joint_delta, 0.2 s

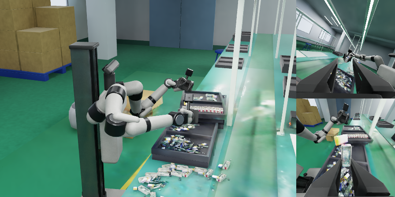R joints -48 71 -43 -125 63 7 -51, 447 -22 229, -1 96 -28, 100 0 -1, 23. L joints 0 32 51 -115 73 65 -79, 446 295 301, 27 -86 43, -92 -10 38, 38. Torso joints 360. Base. Camera 433 -1568 875, -12 93 -34, 99 13 0

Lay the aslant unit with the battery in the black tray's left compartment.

R498473497498520514526489 L498492494498503497501501 B500500500
